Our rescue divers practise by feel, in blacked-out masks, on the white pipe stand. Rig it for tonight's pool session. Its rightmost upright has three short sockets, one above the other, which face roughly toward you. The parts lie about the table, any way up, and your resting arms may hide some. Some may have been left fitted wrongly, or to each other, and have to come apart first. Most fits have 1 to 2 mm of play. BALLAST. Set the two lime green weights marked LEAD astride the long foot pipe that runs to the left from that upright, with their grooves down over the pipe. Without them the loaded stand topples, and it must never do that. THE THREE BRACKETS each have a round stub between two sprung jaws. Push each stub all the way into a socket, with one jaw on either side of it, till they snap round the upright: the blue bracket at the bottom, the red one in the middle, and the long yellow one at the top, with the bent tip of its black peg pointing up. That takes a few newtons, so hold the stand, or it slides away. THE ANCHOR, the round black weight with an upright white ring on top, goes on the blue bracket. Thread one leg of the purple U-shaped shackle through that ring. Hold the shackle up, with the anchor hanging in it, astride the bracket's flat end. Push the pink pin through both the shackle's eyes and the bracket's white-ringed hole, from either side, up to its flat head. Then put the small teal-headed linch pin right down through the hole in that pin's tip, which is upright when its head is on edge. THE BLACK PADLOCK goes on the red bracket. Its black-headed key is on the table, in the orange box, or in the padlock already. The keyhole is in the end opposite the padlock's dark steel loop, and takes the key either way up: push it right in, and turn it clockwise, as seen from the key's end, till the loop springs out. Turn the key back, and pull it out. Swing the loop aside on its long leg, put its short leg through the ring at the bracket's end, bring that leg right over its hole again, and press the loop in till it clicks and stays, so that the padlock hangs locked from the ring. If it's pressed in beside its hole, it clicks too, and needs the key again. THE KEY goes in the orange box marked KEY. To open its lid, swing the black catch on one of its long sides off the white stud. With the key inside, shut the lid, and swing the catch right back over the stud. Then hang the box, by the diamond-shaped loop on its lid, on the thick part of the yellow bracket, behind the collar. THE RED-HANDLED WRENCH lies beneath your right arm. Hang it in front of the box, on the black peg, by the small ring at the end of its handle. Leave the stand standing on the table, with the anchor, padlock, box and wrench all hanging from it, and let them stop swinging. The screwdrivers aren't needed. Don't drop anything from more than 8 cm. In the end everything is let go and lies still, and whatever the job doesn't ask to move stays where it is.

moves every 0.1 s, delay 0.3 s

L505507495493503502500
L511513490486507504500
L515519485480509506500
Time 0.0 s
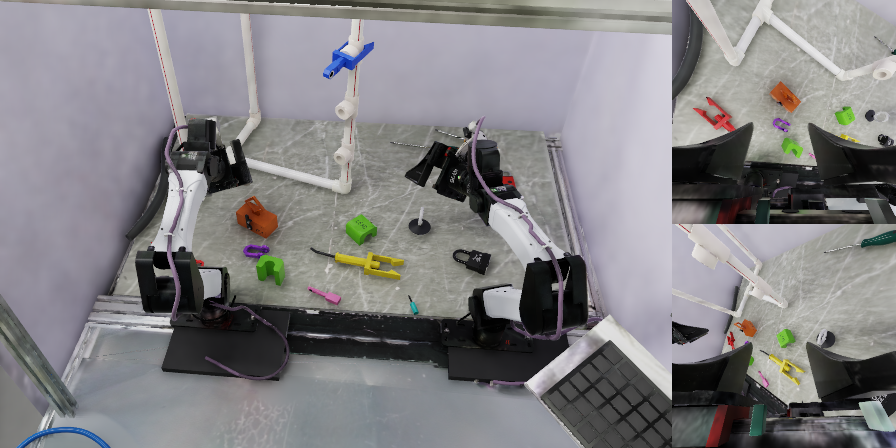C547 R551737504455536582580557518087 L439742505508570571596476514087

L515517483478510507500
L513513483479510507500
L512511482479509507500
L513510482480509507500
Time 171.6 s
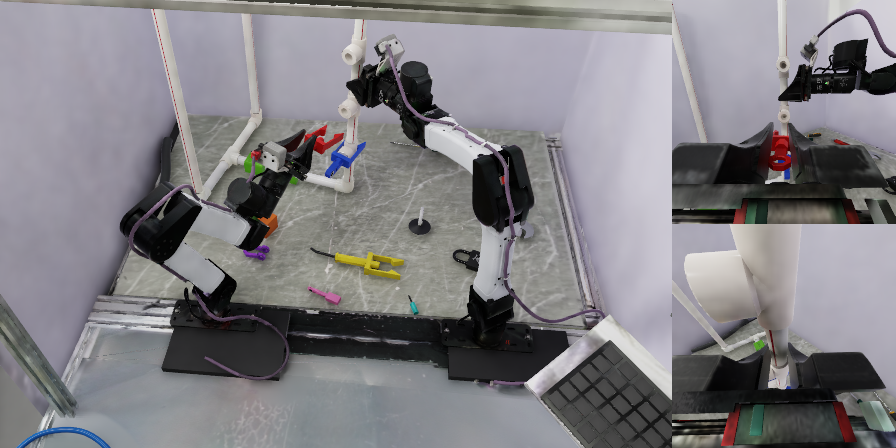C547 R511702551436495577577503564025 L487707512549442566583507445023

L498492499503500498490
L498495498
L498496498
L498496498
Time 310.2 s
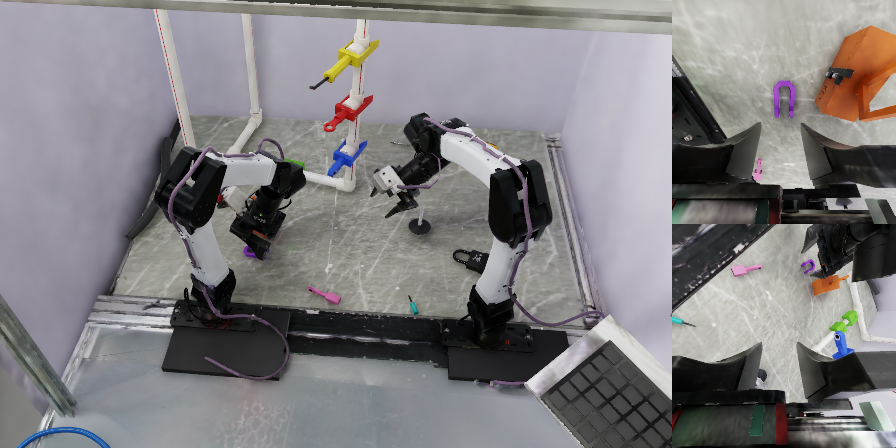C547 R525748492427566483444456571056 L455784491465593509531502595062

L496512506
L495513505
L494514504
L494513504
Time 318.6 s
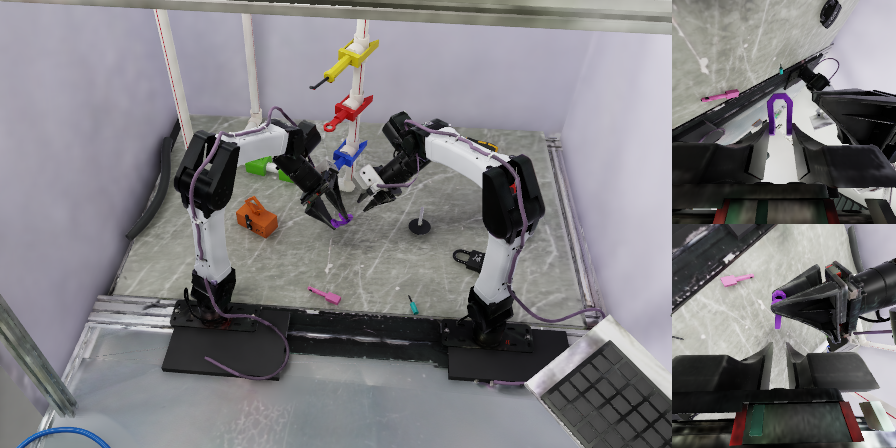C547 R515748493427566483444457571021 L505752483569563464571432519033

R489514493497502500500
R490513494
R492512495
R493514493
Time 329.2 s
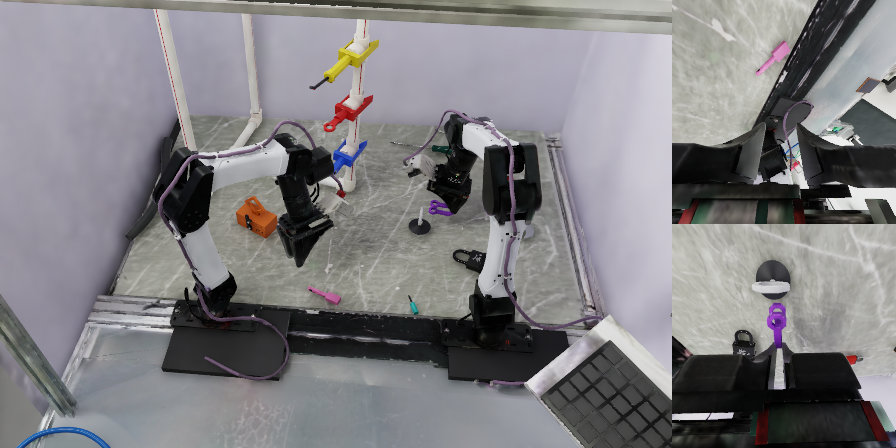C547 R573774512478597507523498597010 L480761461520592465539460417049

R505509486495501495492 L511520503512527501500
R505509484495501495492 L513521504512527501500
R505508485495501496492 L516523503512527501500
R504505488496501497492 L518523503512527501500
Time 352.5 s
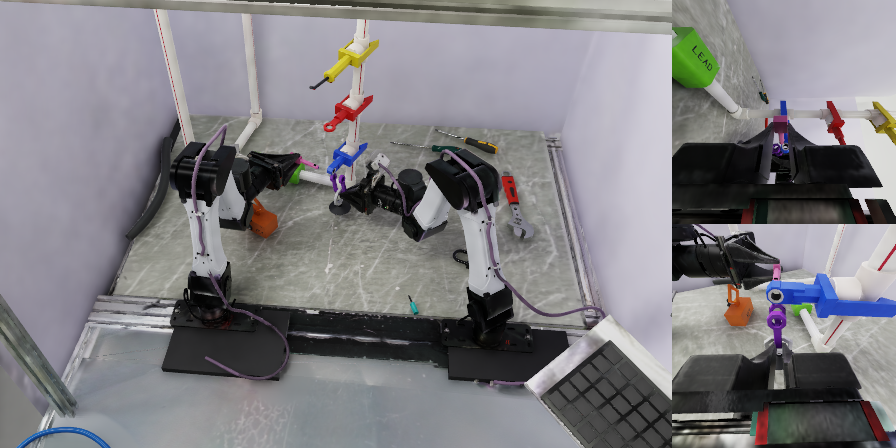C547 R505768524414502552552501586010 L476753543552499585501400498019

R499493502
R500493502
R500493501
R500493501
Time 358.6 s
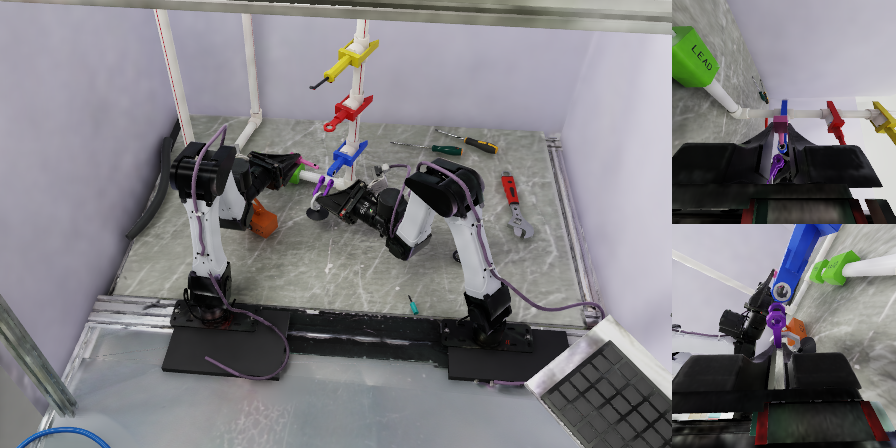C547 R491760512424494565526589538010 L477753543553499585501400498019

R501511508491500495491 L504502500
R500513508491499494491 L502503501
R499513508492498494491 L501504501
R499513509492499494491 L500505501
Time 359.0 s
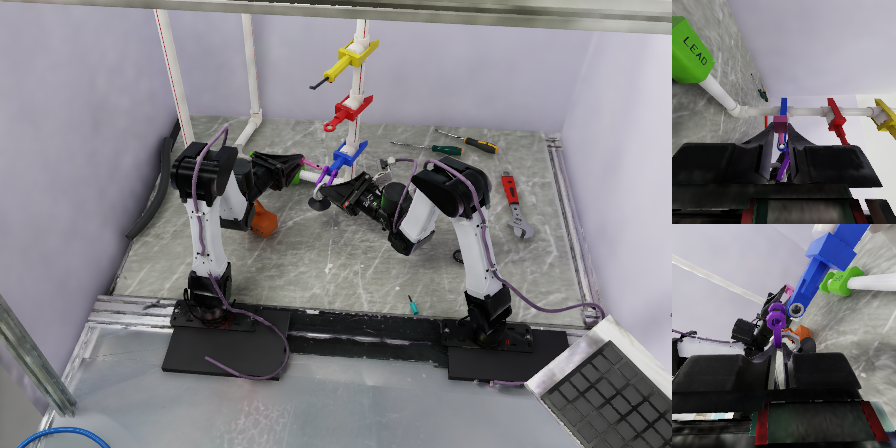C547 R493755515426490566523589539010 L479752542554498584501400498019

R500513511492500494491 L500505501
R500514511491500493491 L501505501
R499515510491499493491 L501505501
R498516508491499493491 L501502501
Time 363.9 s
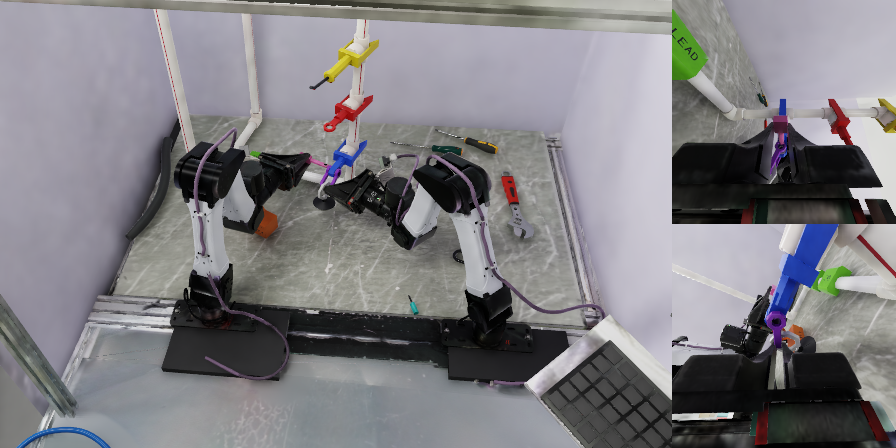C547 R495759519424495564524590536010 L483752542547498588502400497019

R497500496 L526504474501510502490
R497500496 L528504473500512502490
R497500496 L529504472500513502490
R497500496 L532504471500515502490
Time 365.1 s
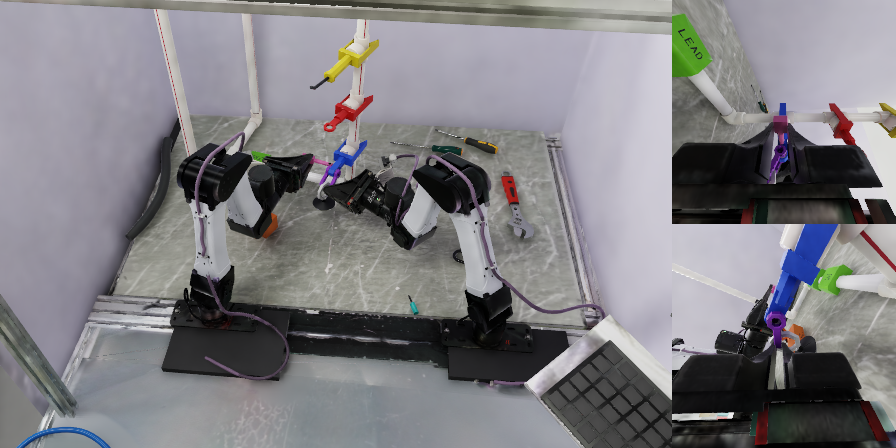C547 R495759519423495564524590536010 L484752542537498593503400497019

L530504470500519502490
L530504470500519503490
L530504470500519503490
L530504470500519503490
L530504470500519502490
L530504470500519503490
L530504470500519503490
L500500500500500500490
hold
L502500499
R503498501 L504500497
R504497503 L504500497
R504497503 L504500497
R504497503 L504500497
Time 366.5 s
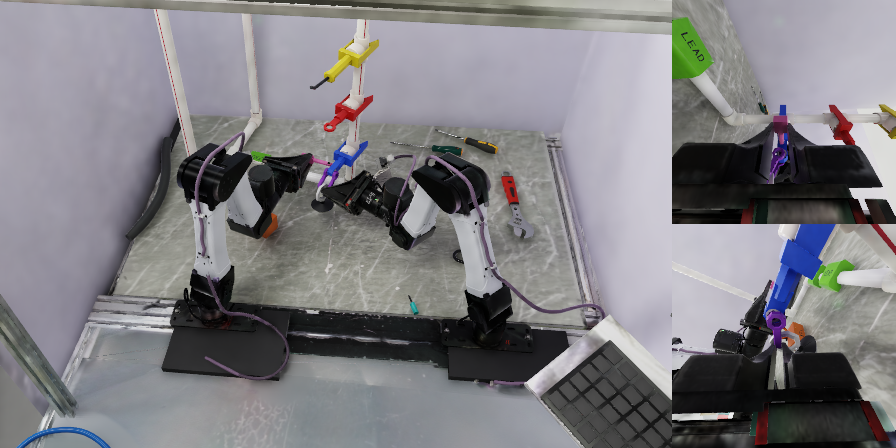C547 R494760518422497563524591535010 L484752542536498593503400497019

R504497503 L504500497
R504497502 L504500497
R504497502 L504500497
R503497502 L504500497
R502497501 L504500498
R502498500 L504500498
R502498500 L503500498
R502498500 L503500498
R501498500 L503500498
L503500498
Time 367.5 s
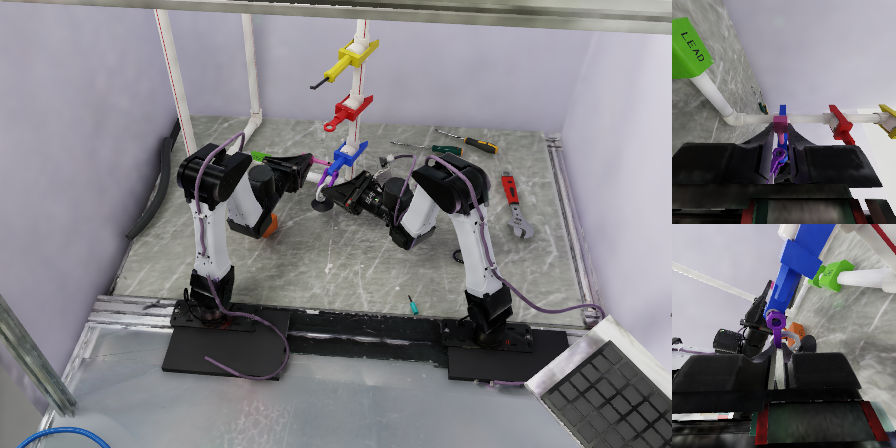C547 R494760518423496563524590535010 L484752542536498593503400497019

L503500498
L503500498
L502500498
L502500498
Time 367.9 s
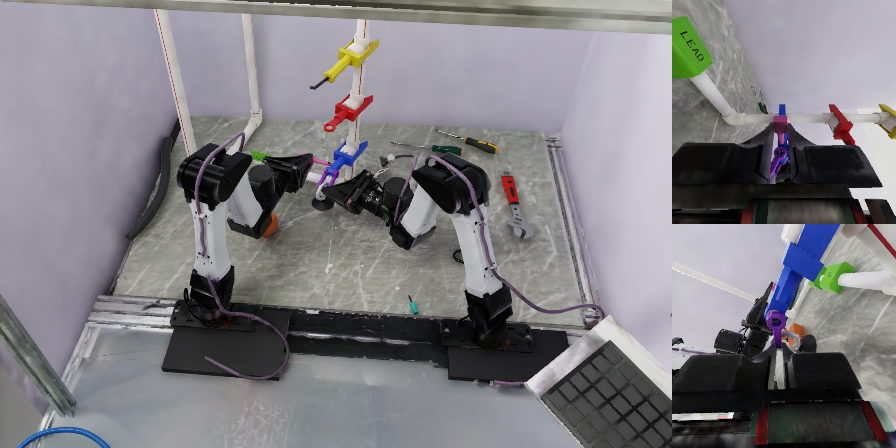C547 R494759518423495563524590536010 L484752542536498593503400497019

L502500498
L498499500
L495499501
L492499502500503500490
L489499502500503500490
L488499503
L488499502500505500490
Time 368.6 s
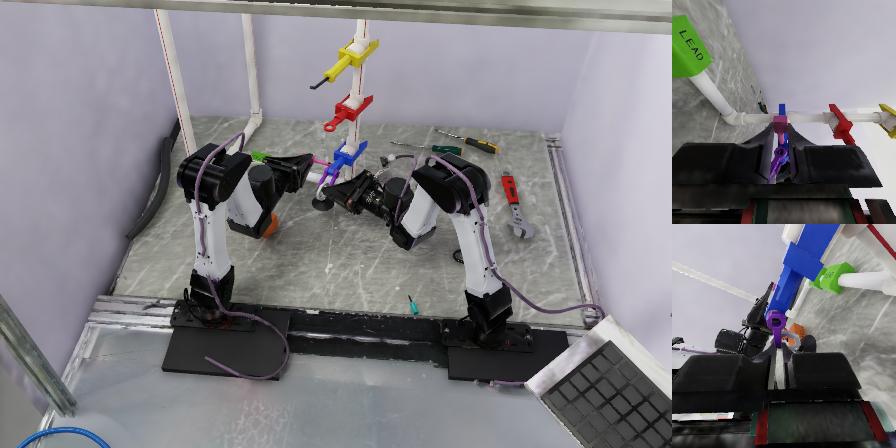C547 R494759518423495563524590536010 L484752542538498593503400497019

L487500501500507500490
L487500499500511500490
R502501503 L487500499499512500490
R504501506499503500491 L489500500499509500490
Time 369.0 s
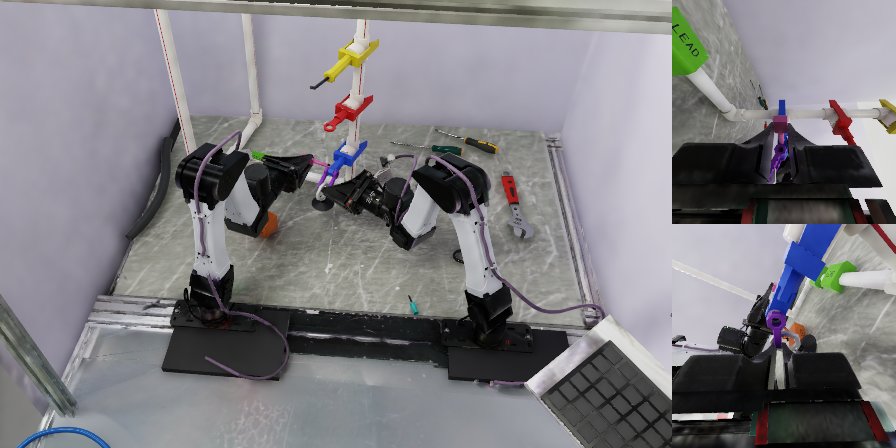C547 R494759517421495562523590536010 L484752541546498589502400496019

R506502508498505500491 L491501501499504500490
R507503510498506500491 L491502502
R507503511498506499491 L490503502
R507503511498506499491 L490503502
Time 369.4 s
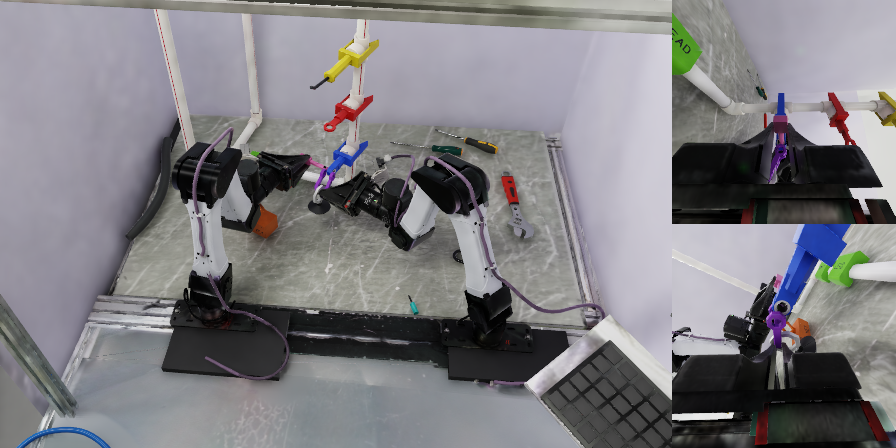C547 R492759515419494558521590538010 L483751540556498583502400496019

R507503510498506499491 L490503502
R507503510498505500491 L491503502
R507503510499505500491 L492503503
R506503509499505500491 L492503503499497500490
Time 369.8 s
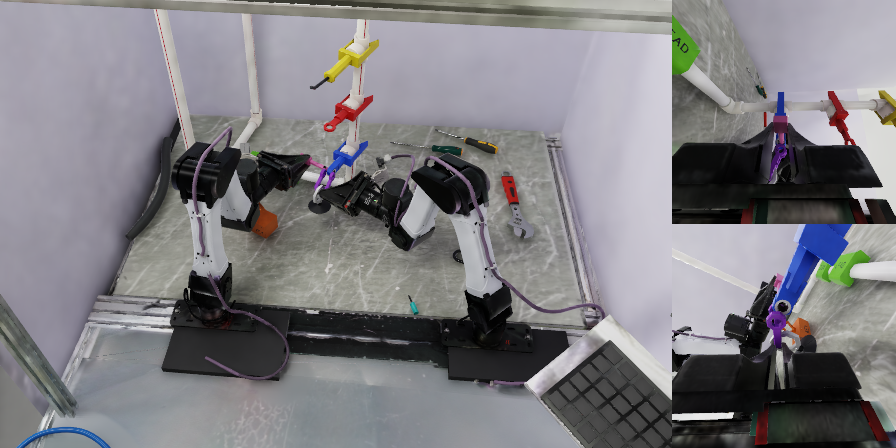C547 R492759515419495559521590538010 L483751540557498582502400496020

R506503509499505500491 L493503503499496500490
R506503508499504500491 L494503503499497500490
R504501505 L496503502499497500490
R497498496501497501492 L499503500
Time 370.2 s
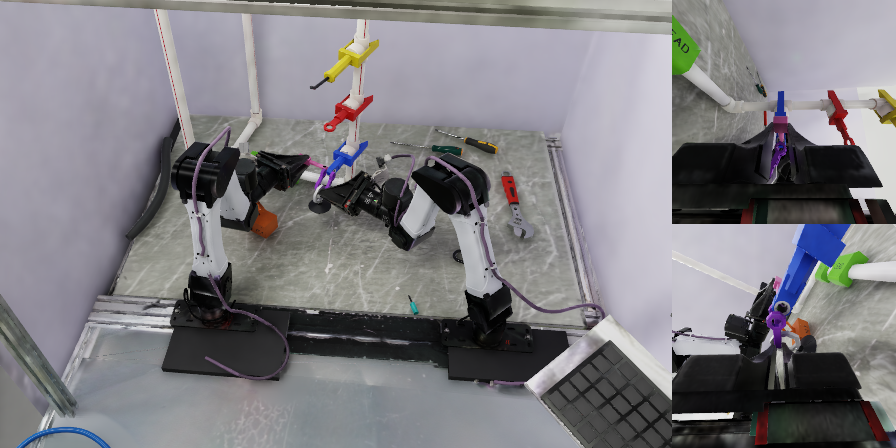C547 R493759516421495561523590536010 L482751540557497582501400496020

R489497486502492501492 L498502503499497500490
R488497485502492500492 L498501504500496500490
R488497486502492501492 L498500504500496500490
R489497486502492501492 L498500503500497500490
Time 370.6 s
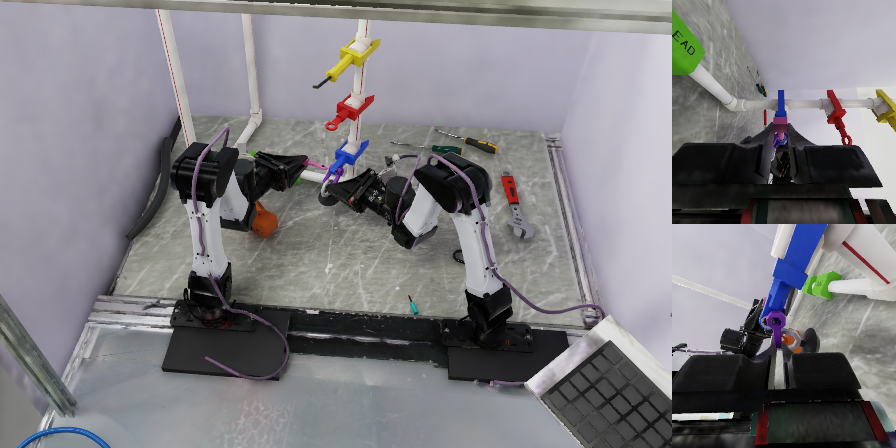C547 R497760521427497568527591532010 L481751539558498581501400497019

R490497487502493500492 L498500503
R491497488502493500492
R492498489502493500492
R493499490501494500492
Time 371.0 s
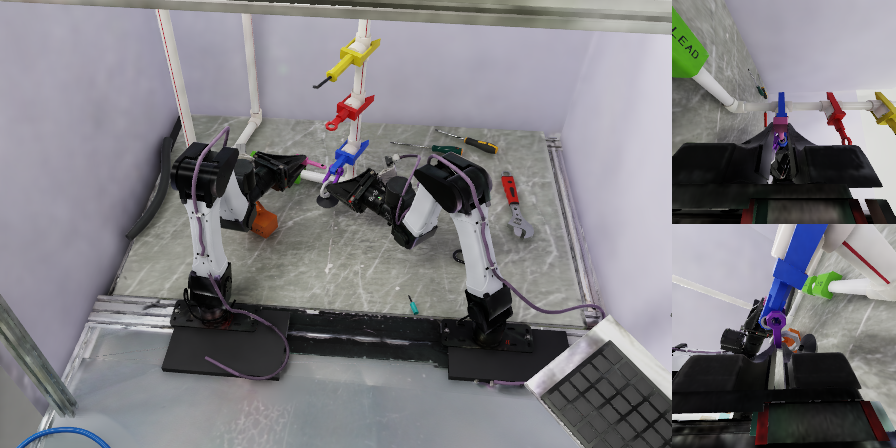C547 R497760521427497568526591533010 L480751540556498583501400497019

R494501492501495500492
R496503495
R498504498
R499505499
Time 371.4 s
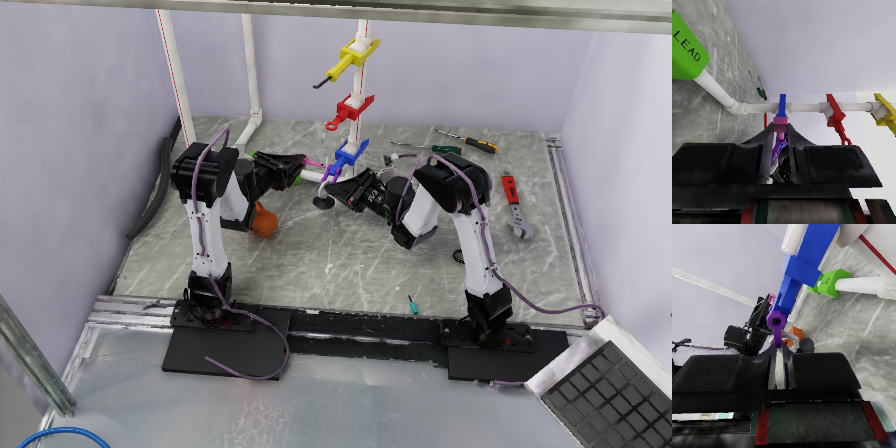C547 R495758519424494565524590536010 L480751541555498584501400497019

R499505500
R500505501
R500505501
R500505501
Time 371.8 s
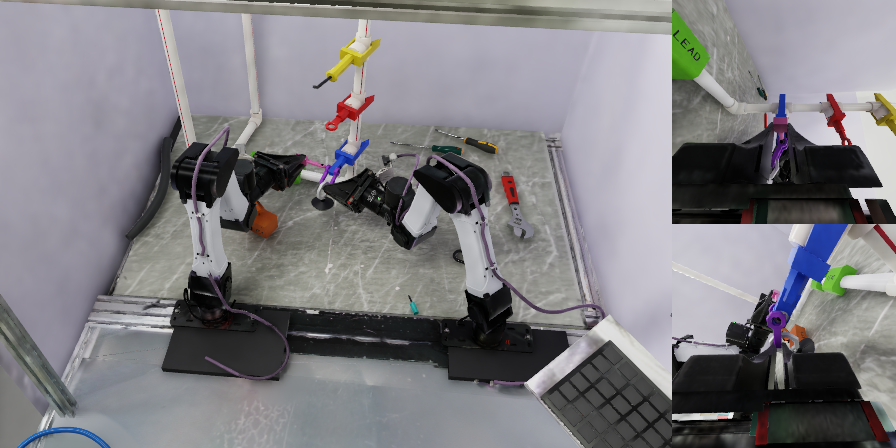C547 R495758519423494564523590536010 L480751541555498584501400497019

R500504501
R500503501
R500502501
hold
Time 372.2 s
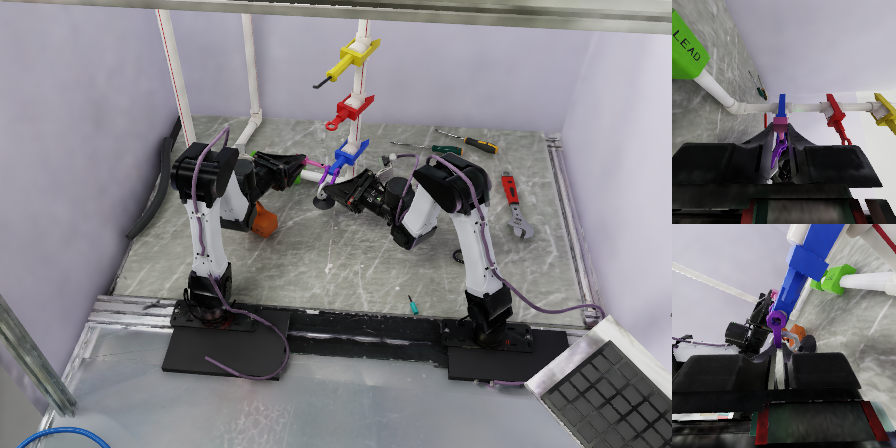C547 R495759519423494564523590536010 L480751541555498584501400497019

hold
hold
hold
hold
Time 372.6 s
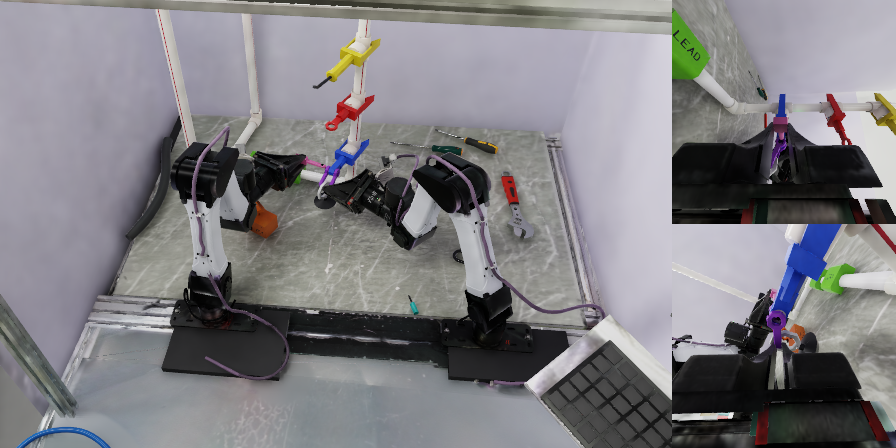C547 R495759519423494564523590536010 L480751541555498584501400497019

hold
hold
hold
hold
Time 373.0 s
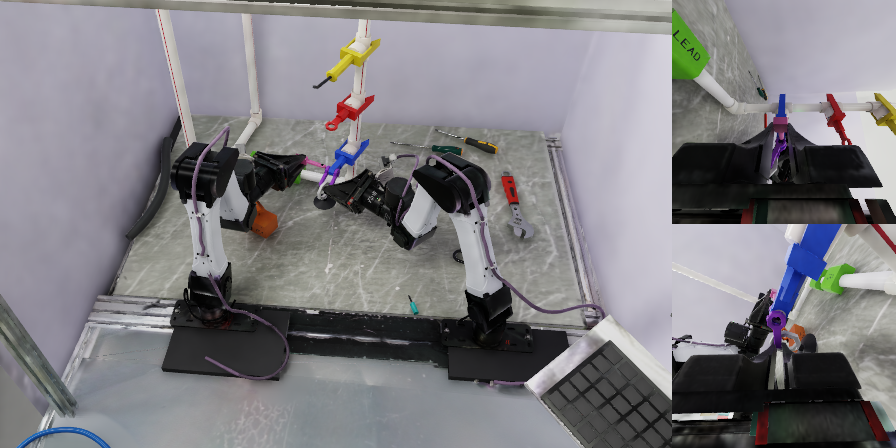C547 R495759519423494564523590536010 L480751541555498584501400497019

hold
hold
hold
hold
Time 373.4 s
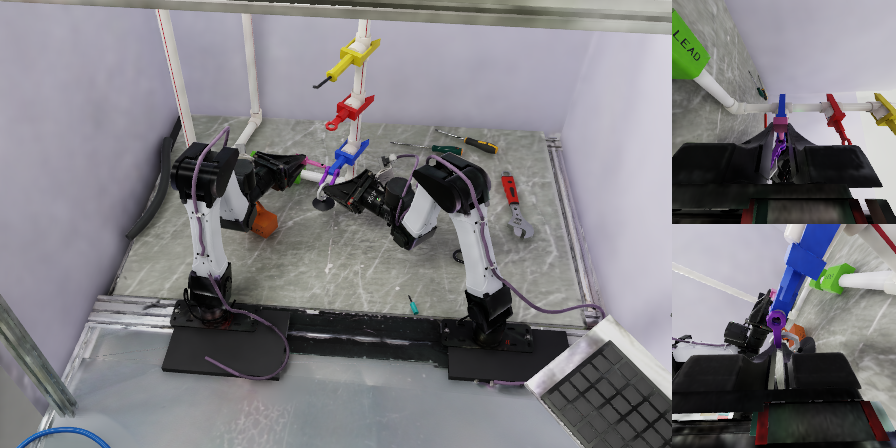C547 R495759519423495564523590536010 L480751541555498584501400497019

hold
hold
hold
hold
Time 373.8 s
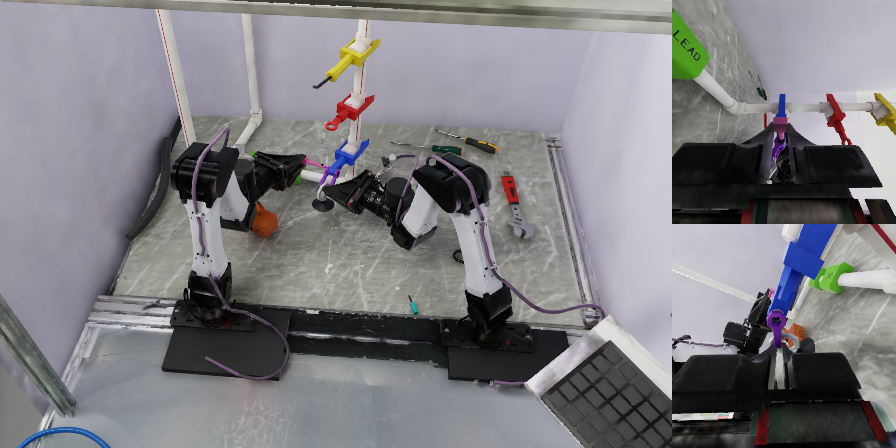C547 R495759519423495564524591535010 L480751541555498584501400497019

hold
hold
hold
hold
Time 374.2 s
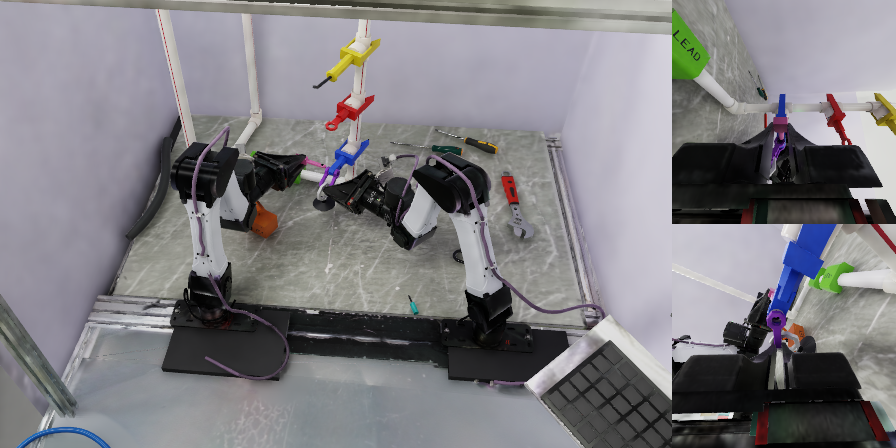C547 R495759519423495564524591535010 L480751541555498584501400497019

hold
hold
hold
hold
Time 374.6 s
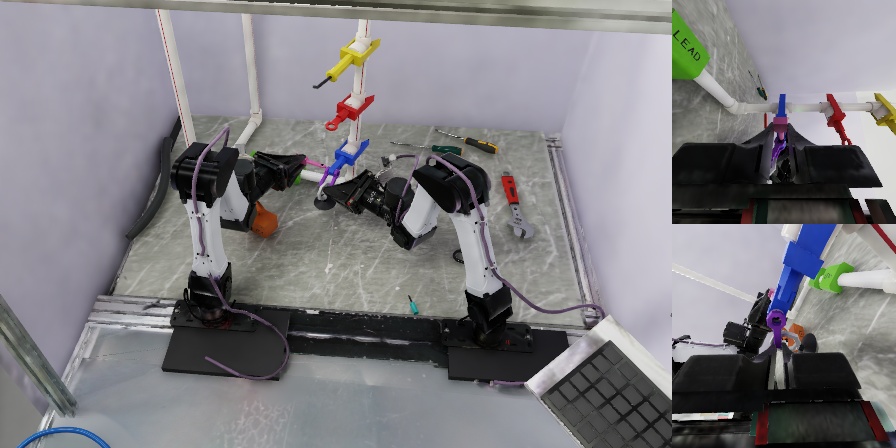C547 R495759519423495564524591535010 L480752541555498584501400497019

hold
hold
hold
hold
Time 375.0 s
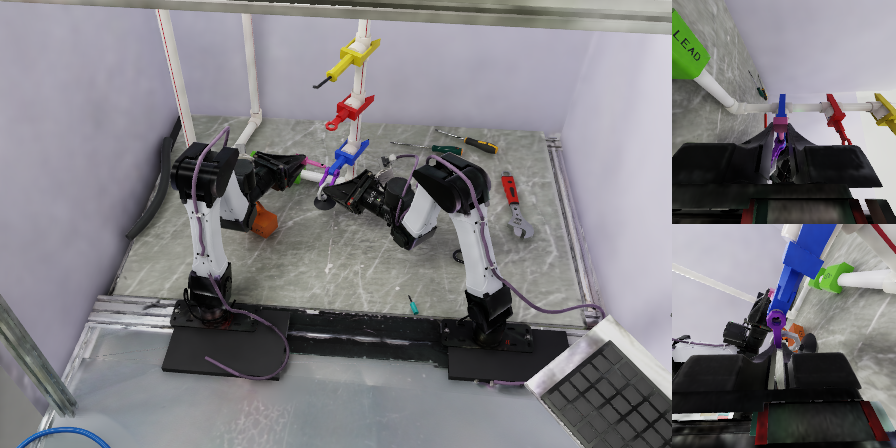C547 R495759519423495564524590535010 L480752541555498584501400497019

hold
hold
hold
hold
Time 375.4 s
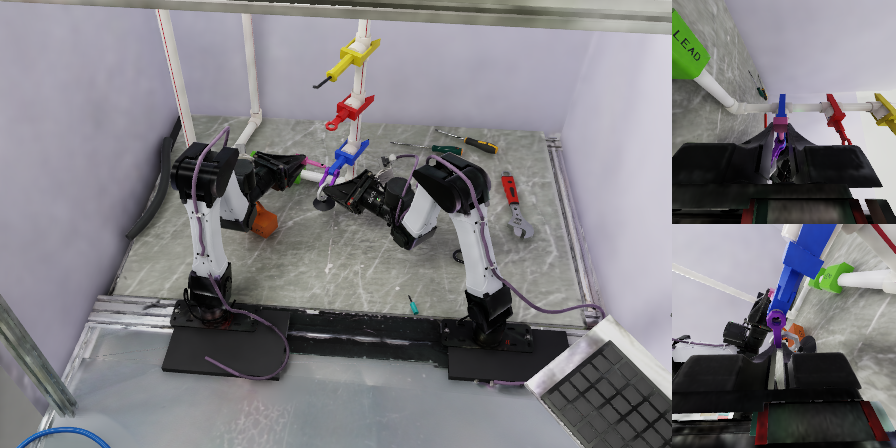C547 R495759519423495564524590535010 L480752541555498584501400497019

hold
hold
hold
hold
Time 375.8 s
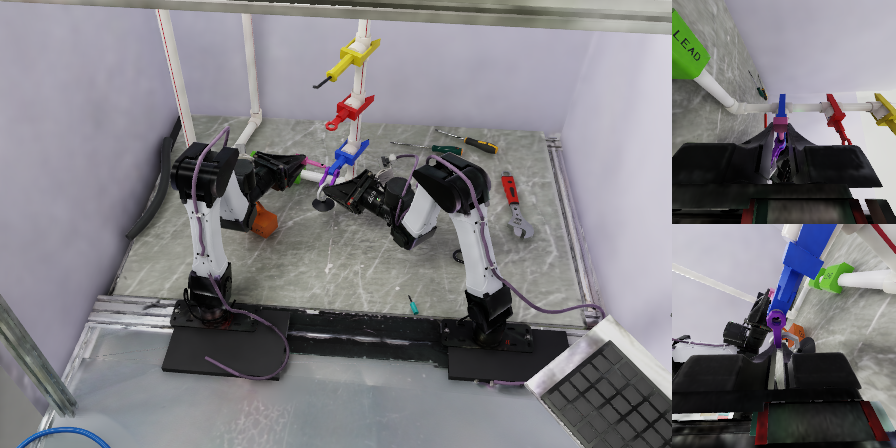C547 R495759519423495564524590535010 L480752541555498584501400497019

L500501501500502500490
L500502502499504500490
L500502502499506499490
L501501501499508499490
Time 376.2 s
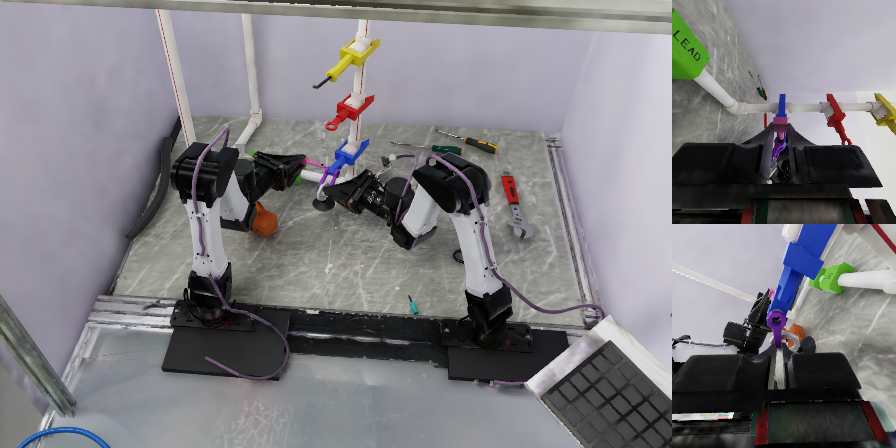C547 R495759519423495564524590535010 L480752541555498584501400497019

L499501501499509499490
L498501501499509499490
L499501500499507499490
L499501499499505499490
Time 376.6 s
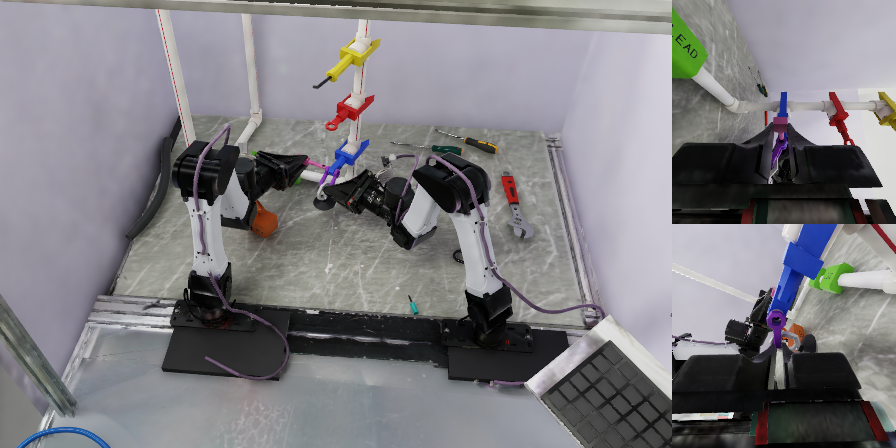C547 R495759519423495564524590535010 L481753541560499580501400497019

L499501498499503499490
L498499499
L497499499
L497498500
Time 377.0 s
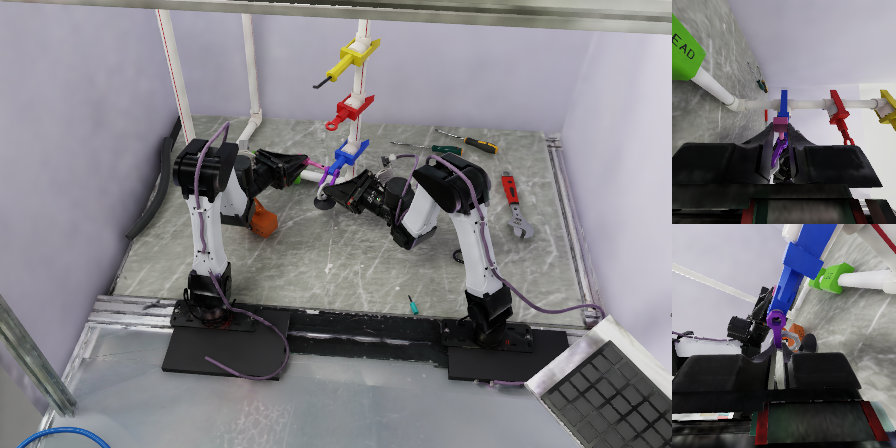C547 R495759519423495564524590535010 L482753542564499577501400497019

L497498500
L498499500
hold
hold
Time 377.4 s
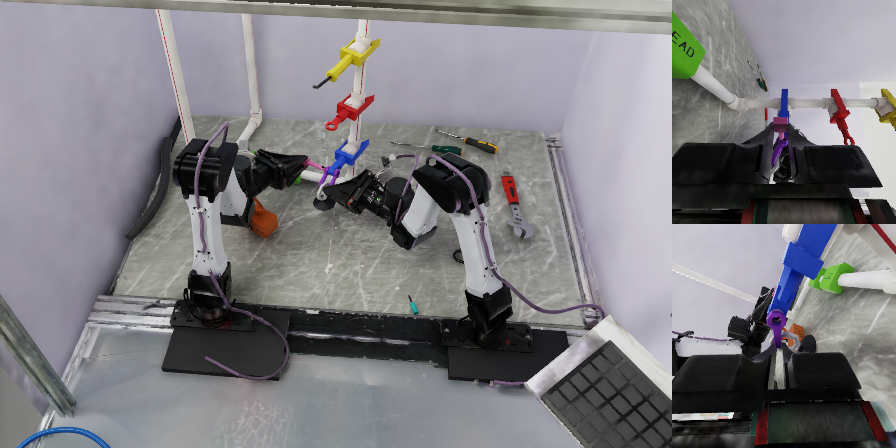C547 R495759519423495564524590535010 L481753541564499577501400498019

hold
hold
hold
hold
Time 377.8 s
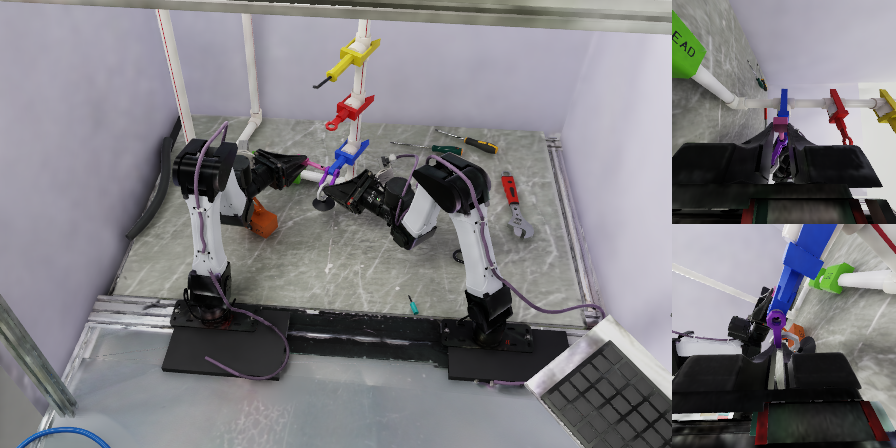C547 R495759519423495564524590535010 L481753541564499576500400498019

hold
hold
hold
hold
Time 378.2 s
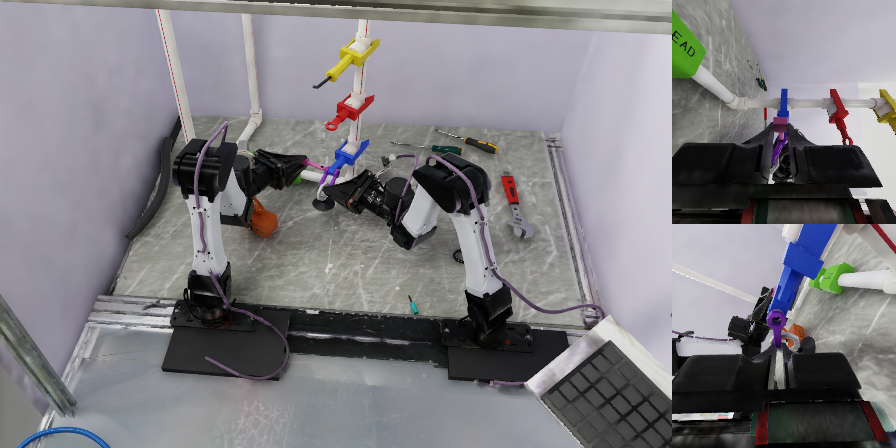C547 R495759519423495564524590535010 L481753541564499576500400498019

hold
hold
hold
hold
hold
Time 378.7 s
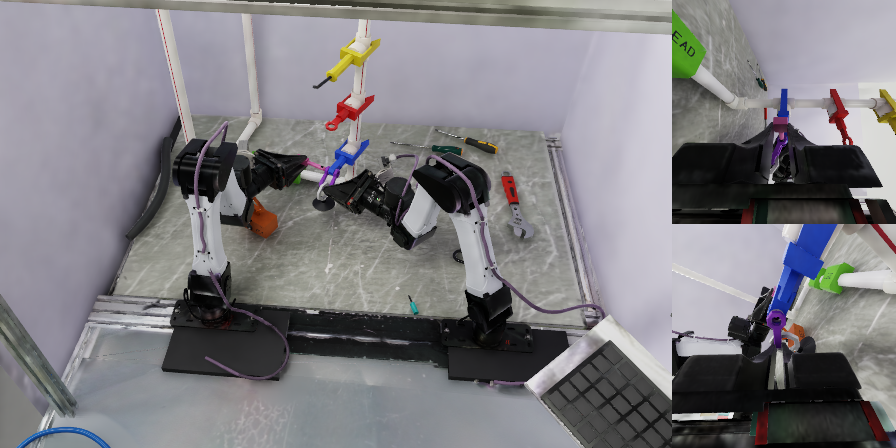C547 R495759519423495564524590535010 L481753541564499576500400498019

hold
hold
hold
hold
hold
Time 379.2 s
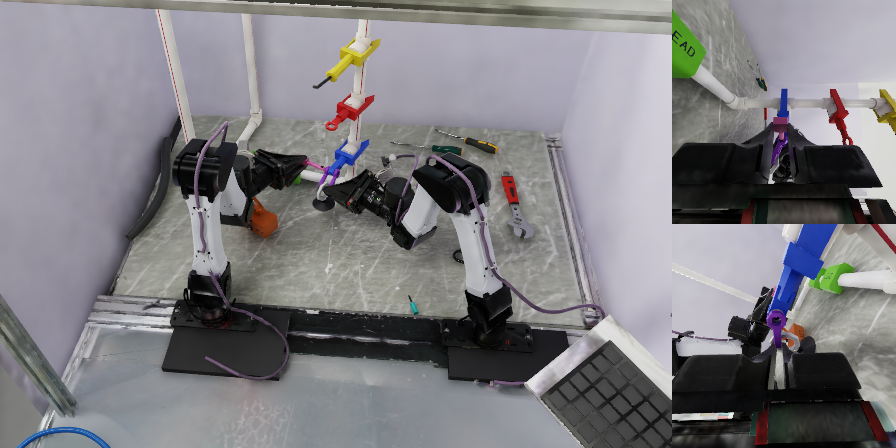C547 R495759519423495564524590535010 L481753541564499576500400498019

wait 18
L504500498
L507500496
L510500494
L513500492500501499490
L515500490
L515501489
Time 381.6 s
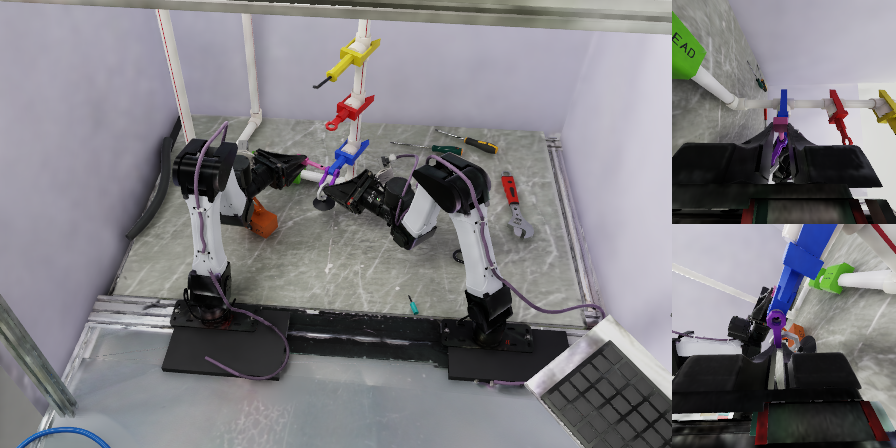C547 R495759519423495564524590535010 L481753542563498577500400498019

L516502487499503500490
L518503484498504500490
R499501498 L520504482498505500490
R498501497 L523504480498506500490
